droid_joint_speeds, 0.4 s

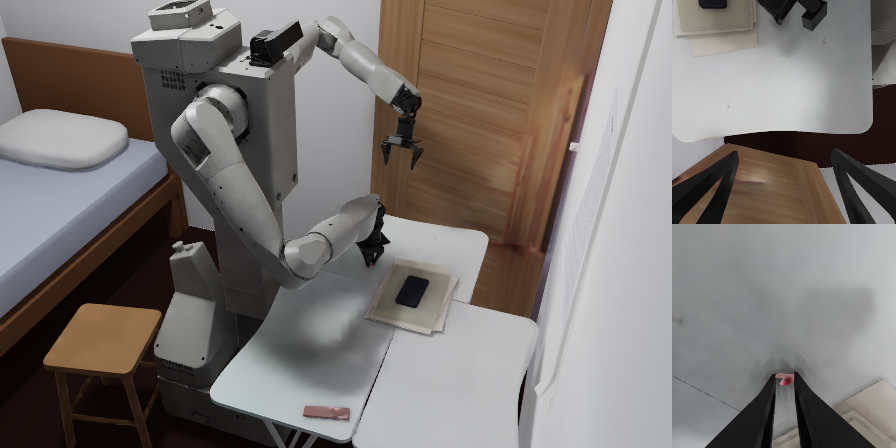R joints -48 -22 89 98 35 -34 80, 383 89 12, -1 0 -100, 70 71 -1, 18. L joints 51 91 -69 -120 19 17 65, 389 366 235, -2 -34 -94, -100 6 0, 89. Camera 860 -1506 1301, -29 77 -56, 94 35 0

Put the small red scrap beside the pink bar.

[-0.06, -0.08, -0.02, 0.14, -0.02, -0.03, 0.08, 1.00, 0.00, 0.00, 0.00, 0.00, 0.00, 0.00, 0.00, 0.00]
